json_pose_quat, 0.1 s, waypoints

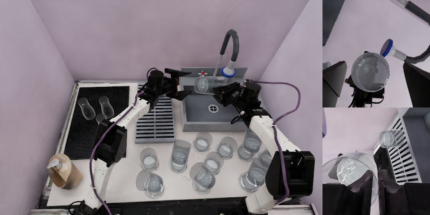R 489 -203 248, 85 43 -32, -22 -26 -94, 7. L 537 -90 250, 57 -79 -22, 47 10 88, 85. Camera -85 46 934, 57 -1 -82, 0 -100 1
{"right": {"position": [0.489, -0.203, 0.248], "rotation": [0.475, -0.719, 0.377, -0.339], "gripper": 0.007}, "left": {"position": [0.537, -0.090, 0.250], "rotation": [0.623, 0.670, 0.401, 0.051], "gripper": 0.085}}

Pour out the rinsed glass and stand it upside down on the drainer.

{"right": {"position": [0.486, -0.200, 0.252], "rotation": [0.494, -0.713, 0.369, -0.334], "gripper": 0.000}, "left": {"rotation": [0.622, 0.669, 0.405, 0.050]}}
